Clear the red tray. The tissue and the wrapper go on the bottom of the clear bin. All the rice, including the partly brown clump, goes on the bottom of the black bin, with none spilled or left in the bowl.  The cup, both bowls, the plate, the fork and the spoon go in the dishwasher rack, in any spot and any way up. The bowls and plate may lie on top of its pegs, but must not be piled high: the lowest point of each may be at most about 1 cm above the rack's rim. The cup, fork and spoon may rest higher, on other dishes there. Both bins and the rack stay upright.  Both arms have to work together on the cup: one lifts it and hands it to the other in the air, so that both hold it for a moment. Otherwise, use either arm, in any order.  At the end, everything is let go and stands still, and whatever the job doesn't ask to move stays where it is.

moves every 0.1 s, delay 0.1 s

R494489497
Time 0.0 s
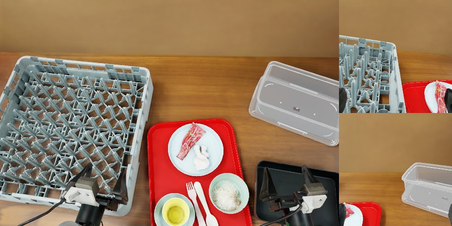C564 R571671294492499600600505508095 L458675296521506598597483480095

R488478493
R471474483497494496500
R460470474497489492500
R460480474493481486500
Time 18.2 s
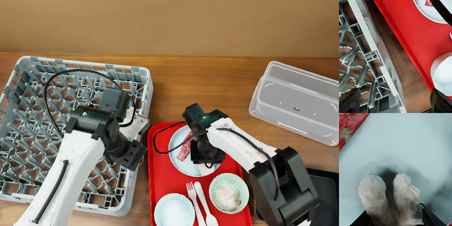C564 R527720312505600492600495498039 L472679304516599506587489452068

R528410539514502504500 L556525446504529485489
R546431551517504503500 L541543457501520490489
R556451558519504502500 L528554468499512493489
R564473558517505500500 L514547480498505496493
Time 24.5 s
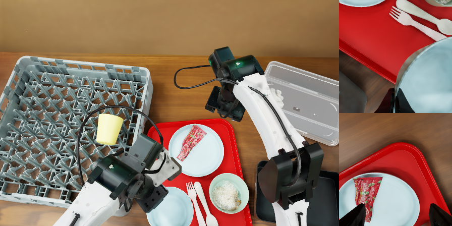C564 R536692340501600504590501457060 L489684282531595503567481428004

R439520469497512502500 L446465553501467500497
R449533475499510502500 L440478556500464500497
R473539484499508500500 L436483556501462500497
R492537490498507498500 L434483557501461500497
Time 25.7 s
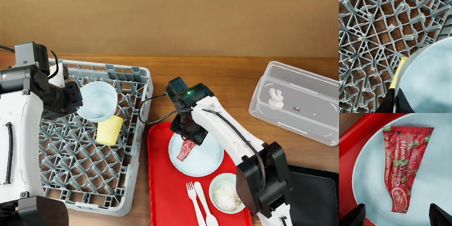C564 R513709329499600500586501449060 L432665338509594533592480533004

R501499501 L445530546500485500497
R501498501 L458554538499492499497
R501498501 L478560522498496499497
R502498501 L491558509496498499497
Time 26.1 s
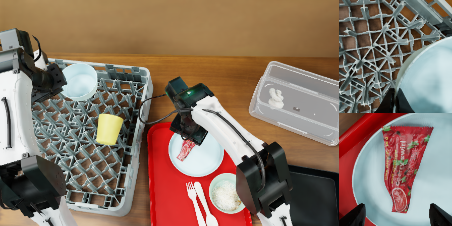C564 R513709329499600500586501448060 L417675355504593537586479546004

R502499501 L498550499495498498497
R501498501 L499542498496499498497
R501499501 L499526498497498499497
R501498501 L498513499498498499497
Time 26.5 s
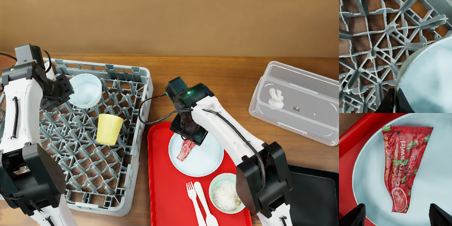C564 R513709329499600500586501448060 L416691356504594534586479547004

R501498501 L497506500
R501498501 L497505500
R501498501 L497505500
R501499501 L497505499
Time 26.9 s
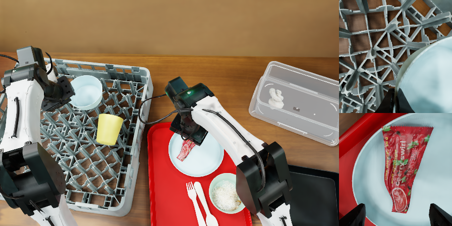C564 R513709329499600500586501448060 L416692356504594534586479547004

R501498501 L497505500
R501498501 L497505500
R501499501 L497505500
R501498502 L497505500
R501498501 L497505499
R501498501 L497505499
R501498502 L497505499
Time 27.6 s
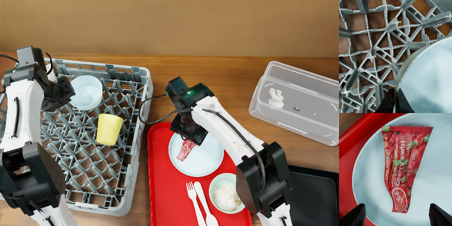C564 R513709329499600500585501448060 L416692356504594533586479547004

R501498501 L497504500
R501499501 L497504500
R501498501 L497503500
R501498501 L498503500
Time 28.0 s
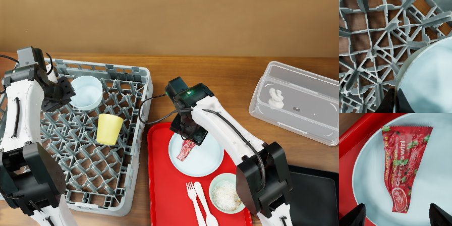C564 R513709329499600500585501448060 L416692356504594533586479547004

R501499501 L498504500
R501498501 L497504500
R501498501 L498503500
R501498501 L498503500
R501498501 L498504500
R501498501 L498503500
R501498501 L498503500
R501498501 L497503500
R509514506501503499500 L497503500499499500504
R516530511502505498500 L498503500
R517539507500505497500 L498503500
R516540503499505496500 L498503500
R512536497498503495500 L497519500496498499500
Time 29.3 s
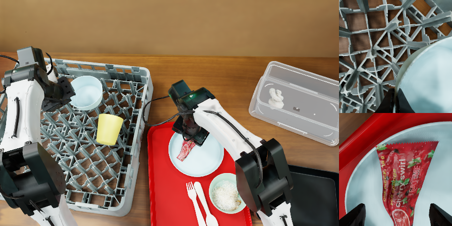C564 R515717332499600502583502445060 L416692356504594533586479547004

R510532492496502495500 L496534500493497499500
R508521494497501496494 L497532500494498499529
R506514496498501497494 L497527499494498499528
R507514495498501497489 L498523497494498499516
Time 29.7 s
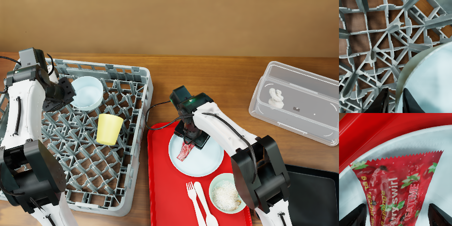C564 R516723331500600501583500444057 L416696357505595532585479549023

R508514494497501496489 L498512497497499500500
R508514493497500496489 L497506498
R508514493497500496489 L497506497
R508514493497500496489 L498505498
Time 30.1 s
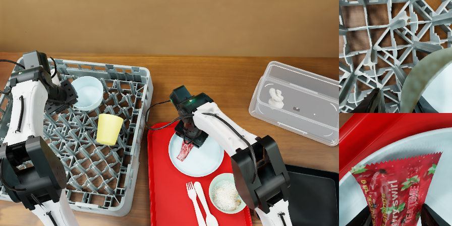C564 R516723332500600502582501443044 L416699356506595529584480550031

R508514493497500496489 L498505498
R508514493496500496494 L498504498
R508514493496500496494 L498504498
R507514494497500496494 L493486497
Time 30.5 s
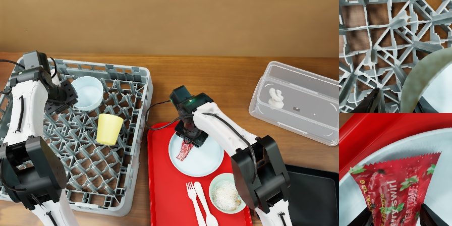C564 R516723332500600502582501443042 L416699356506595529584480550031

R507514494497500497504 L488467496500500501500
R507514494497500497500 L490441498502500500500
R508514493497500496500 L492426500504501500500
R508514493497500496500 L523437491505503500500
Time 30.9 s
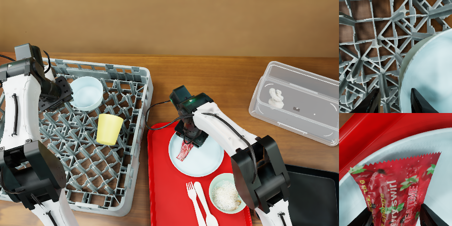C564 R516723332500600502582501443042 L416687353507597525584481551031

R508514493497500496500 L554456484505505498500
R508514493496500496500 L576476470500506495500
R508514493496500496500 L584479466500507493500
R505490497499500498500 L579484463500506492500
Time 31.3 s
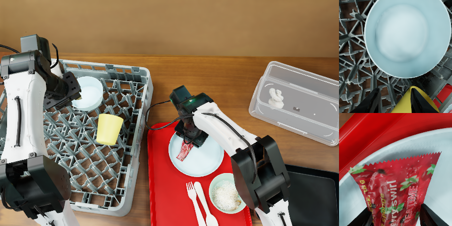C564 R516723332500600502582501443042 L432677346511596524587479545031

R503466501502500499500 L574489462498504492500
R506442502 L573493462497504492505
R504419509506499502500 L575493462497504492505
R520409517509495502500 L574493461497504492505
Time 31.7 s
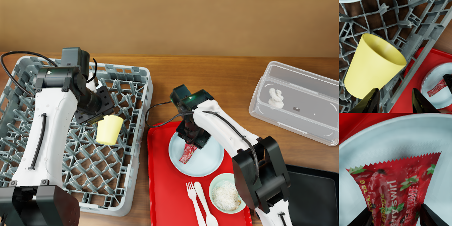C564 R518719328504600495582494443042 L454675334518596519589476539033

R538408524511492502500 L573493461497503492500
R563432526509481499500 L570503463497503492500
R577456525506471495500 L567514465497502492500
R583471526506458491500 L551540472496500494500
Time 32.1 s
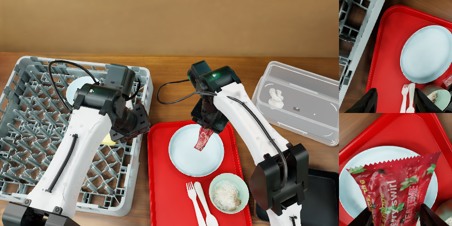C564 R532695333505600499586496449042 L482677319527595513590470531037

R583477526505449489500 L538559479495499496500
R583477525505443488500 L519567486495497498500
R584475524504440487500 L508567491496497500500
R585471524504438486500 L502556494496498501500
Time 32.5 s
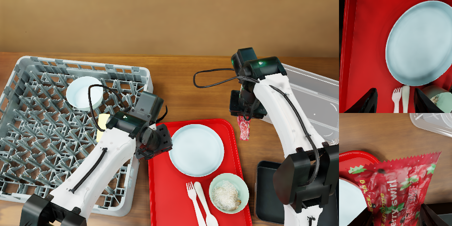C564 R560692341512599506599489487042 L494696314532594514589466530037

R584468525505438485500 L500545494496499501500
R580476525504437487500 L500525496
R575485525502436488500 L500512497
R573485525502438488500 L500505497
